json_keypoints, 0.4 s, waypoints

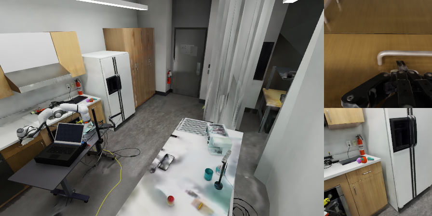R 629 534 107, 51 -21 -83, 28 96 -7, 0. Camera -1600 1720 1543, 19 -86 -48, -98 -21 0
{"arm": {"points": [567.9, 558.8, 206.8, 626.4, 524.2, 107.4, 631.9, 543.4, 106.0]}}

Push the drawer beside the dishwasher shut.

{"arm": {"points": [560.9, 559.0, 219.4, 614.6, 505.8, 121.5, 631.2, 563.7, 117.7]}}
